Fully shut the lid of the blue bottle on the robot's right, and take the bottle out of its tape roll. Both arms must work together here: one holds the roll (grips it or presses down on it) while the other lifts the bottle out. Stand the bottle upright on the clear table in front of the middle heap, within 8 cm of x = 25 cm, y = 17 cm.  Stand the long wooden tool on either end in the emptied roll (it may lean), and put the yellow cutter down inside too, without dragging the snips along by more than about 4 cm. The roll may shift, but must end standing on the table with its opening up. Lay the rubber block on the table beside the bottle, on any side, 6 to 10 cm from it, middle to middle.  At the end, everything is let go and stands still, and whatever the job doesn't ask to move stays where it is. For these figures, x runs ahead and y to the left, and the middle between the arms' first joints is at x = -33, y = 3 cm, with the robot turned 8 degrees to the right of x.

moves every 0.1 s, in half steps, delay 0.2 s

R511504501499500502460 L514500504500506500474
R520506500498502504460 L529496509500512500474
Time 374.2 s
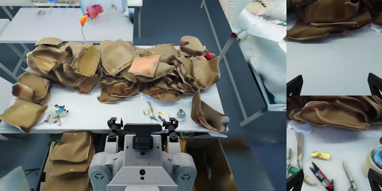C560 R559834384497539592600501503089e556819226 L437835383500540592600501500089e442819225

R550514506497504505460 L559496521500526500486
R569520508498504510460 L588496530499536502500
R590526511498504510461e535506519 L613494541501548503500
R594528511495504511477e541506521 L628492546501556503500
R593526513495504511500 L629494549500558504500
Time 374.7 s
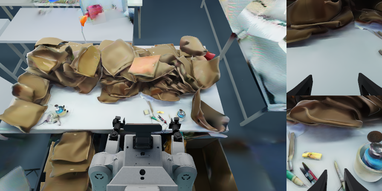C560 R570837386497540591600506501013e559820228 L450836386517541590598500482062e437820229

R556514508497502505500 L574490536500534504500
R553516509498502508500 L567490536501530503500
R529514505498500508500 L552498520499524502500
R548518507497504507500 L587500523499534502500
R532512502 L559496521501524503500
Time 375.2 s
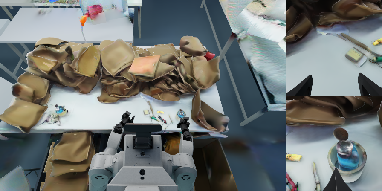C560 R589842389496542591599514499000e567821233 L475836395547542577585500448062e425824247

R546512506499502506500 L574496526501530503500
R530510503 L559496521502524501500
R523510502 L583500521502530501500
R510506498 L560498519501522503500
R511506501499502502500 L579498519501528503500
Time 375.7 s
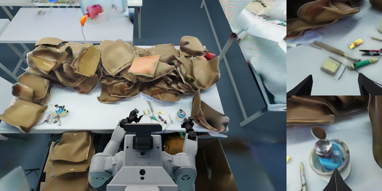C560 R599845390496543590598517496000e570822236 L495837399565543563570499428062e422826264

R507504499 L558496518502522501500
R503502499 L584498519502528501500
L561498515502520501500
R495502497 L584502515502526501500
R495500497 L563496512501520498500
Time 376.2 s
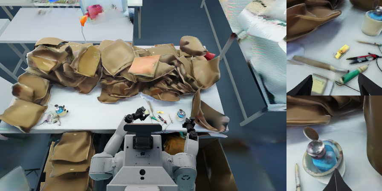C560 R601845390497543590598517495000e571822237 L513840402576545547552499415062e424826279

R495502497 L592504512500526500500
R496502498 L618508511502532501500
L646512508502536501500
L652502511503534499500
L645504510503532499500
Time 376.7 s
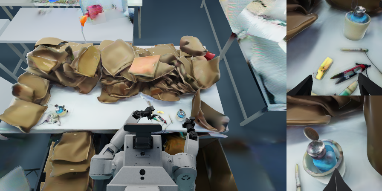C560 R601845390497543590598518495000e571822237 L538844403585545527531499405062e433825296

L646506508503532499500
L624508509503526499500
L608504506503522499500
L573500505502516501500
L548498500500512500500
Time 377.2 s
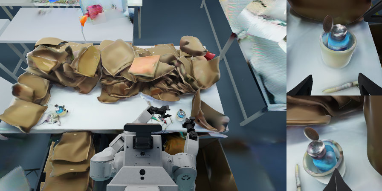C560 R601845390497543590598518495000e571822237 L571846404590543506507500400062e452820314

L518498504
L500502504e493494515
L496502500e487498509
L493502501
L494500504
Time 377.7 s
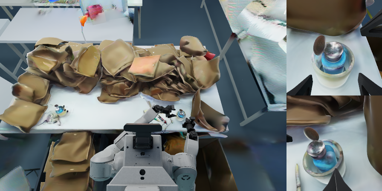C560 R601845390497543590598518495000e571822237 L578846403590543501501499400062e459817319

L494500504
hold
hold
hold
hold
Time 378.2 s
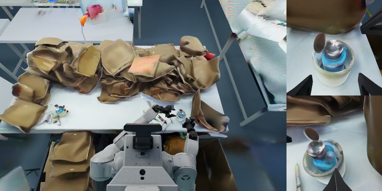C560 R601845390497543590598518495000e571822238 L577846403590544501501500400062e458817320

hold
R499506511
R500510524
R500522542 L514506502
R497526558 L526510506
R498528543 L545518508
R503526521 L566514504e545478527
R504524502 L571504500e544476529
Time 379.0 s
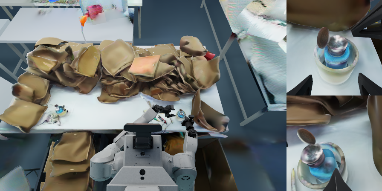C560 R601851399496543590598519495000e571824244 L579850405590544502502499400062e461815321

R502524496 L556498502
R502512496 L540496510
R501508498 L536498503
R501506498 L520502500
R501506498 L510500498e498496508
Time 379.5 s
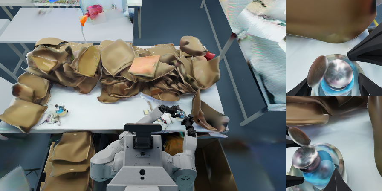C560 R601853399497542591598518495000e571825246 L592851405590543501501499400062e469811325

R501506498 Le494498508
R501506498
R501506498 L496502505
R499504497 L496502505
R499504497
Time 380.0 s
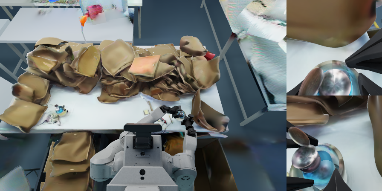C560 R601853399497542591598518495000e571825246 L594850404590543500501499400062e471810326

R499504497
R499504497
R501504498
R501504498
hold
R501508498 L501500498500500500464
R499514497 L503500497500500500464
R499512497 L502500496500500500478
R499512497 L502502496500500500491
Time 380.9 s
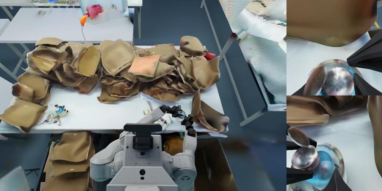C560 R601853399497541591598518496000e571825246 L594850405590543501501500400037e470810327

R501510498 L502500496500500500491e489496510
R502510496 L501500498500500500491e489496510
R502510496 L498488499
R501510498 L498474504
R501510498 L501444498
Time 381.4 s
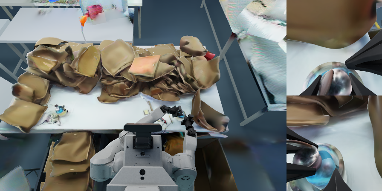C560 R601853399497541591598518496000e571825246 L594850405590543501501500400036e468810328

R501510498 L505412498
R501510498 L507384499e470490526
R501510498 L506376501e471484533
R501510498 L492388503503498497490
R502508496 L476412504503494499490
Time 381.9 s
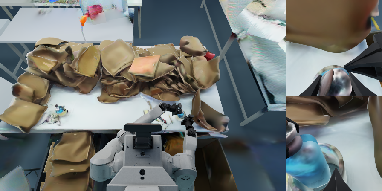C560 R601853399496541591598518496000e571825246 L592834405589545501502499400036e463810329

R502498496 L438452504501488498490
R501486498 L404486506499484497490
R499458497497498501500 L368514509497476501490
R497432501 L355522508497474501490
R482420509500486496500 L352518504498474499490
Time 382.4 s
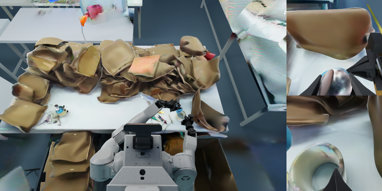C560 R601853398496545589598518495000e573824246 L577820408589544513514501401036e450813327

R467414520501476489500 L358512502499474497490
R449430529495460482500 L358516502498472499490
R433446535492450479500 L364514499498474499490
R418460539489440477500e643464562 L364520494498472499490
R420464540489436475500e654452582 L364522494498472499490
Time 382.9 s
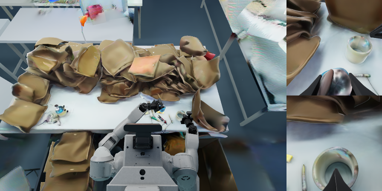C560 R591844400481553582598511516000e585821248 L538825412582545535539501408036e427820310

R416476543488428474500e661440604 L365526492497470497490
R408486546487420472500e663428629 L368532490496470498490
R407500549488412473500e655420651 L366532490498470499490
R408510552488406473500e638416672 L371532489499470497490
R413524554490402473500e614418687 L369528492499468497490e472502412
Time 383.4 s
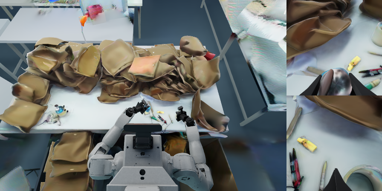C560 R576844404460563567588504548000e605815260 L506830414570545555561500421036e413822292

R427528552493406477500e581428681 L371530493499468497490
R443526546494418480500e559438662 L433520489499484497490
R448530544493418481500e538446656 L435518488500484496490
R449530543495422482500e517454653 L407514496500478496490
R464520540498436486500e509464628 L426510499502480496490
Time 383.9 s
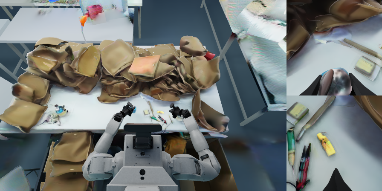C560 R561851410443572539557501582000e619807283 L474838414554546571579501439036e406821274

R470510537499446488500e500470608 L436518495498484499490
R480502535500456491500e496476589 L435516497500484496490
R487488532504474495500e496484560 L443524500502484496490
R494474528506490501500 L462542500501490498490
R491474514505496503500 L500548496
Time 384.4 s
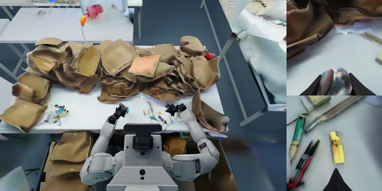C560 R555859413440578516529502596000e619803299 L450841415539545581590501456036e404821266

R492478507505496503500 L511546496
R490480507505496504500 L516526499
R493480506503496503500 L514514502
R490480507 L513508500
R495484506 L512504499
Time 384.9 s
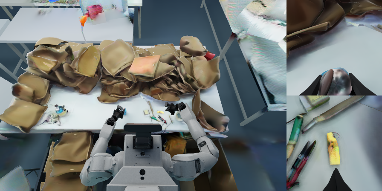C560 R555858414439578517528501596000e619802302 L448850415538544581590501457036e405821264

R496490505 L512504497
R497494501 L512504497e510504498
L512504497
L512504497
L505502498
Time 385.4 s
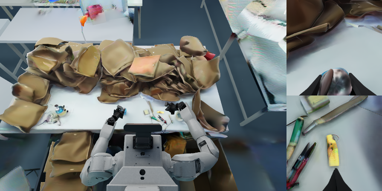C560 R554856415439577517527500596000e619802302 L449850415539544581590501456036e405821264

L503502499
hold
hold
R500500500500500500540 L501502498500500500540
R500500500502500501540 L503502499500500500540
R500500500502500501540 L500500500500500500540
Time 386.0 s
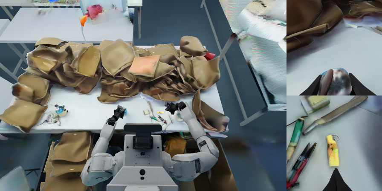C560 R554856415439577517527500596004e619802302 L450850415539544581590501456041e406821264

R499502497500502500521 L497496501502498501521
R500502500500502500508 L497496501502498501509
hold
hold
hold
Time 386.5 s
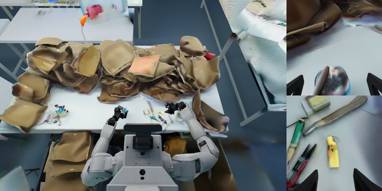C560 R554855415438577517526500596049e619802302 L450851415539544581590500456087e406821264

hold
R496514500 L496486500
R490526502500498500500 L494474499
R481550502 L502456496
R473564505500496500500 L513448495
R470560504 L524462491
R475546506 L527482488
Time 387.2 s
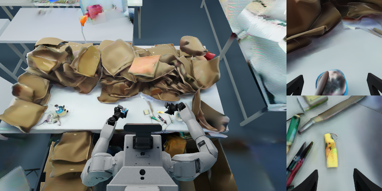C560 R553864416438577517526499596049e616804303 L452845414539544581590500456087e407822264

R490528508 L527496488
R497518507 L529504485
R504512506 L531504486
R502510505 L529502485
R500504504 L524510487
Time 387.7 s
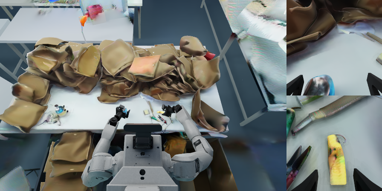C560 R549872415438576516525500597049e611807304 L457842412539544581590500457087e408822262

L517518488
R498496504 L508522493
R498496504 L503526495
L502510496
L500496496
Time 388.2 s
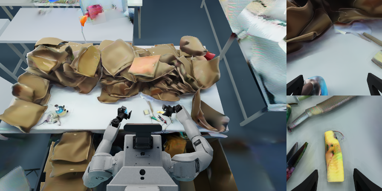C560 R550873416438577516525500597049e611807305 L460843411539542582590501457087e410822260

L494488484
L488480474
L481482456
L474486446
L477494454
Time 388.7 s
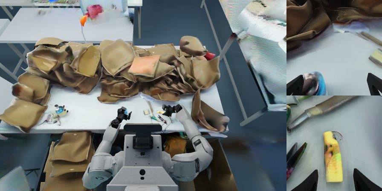C560 R550873416438577516525500597049e611807305 L459841406539543581590500457087e409822257

L487500467
L494498484
L497496497
hold
hold
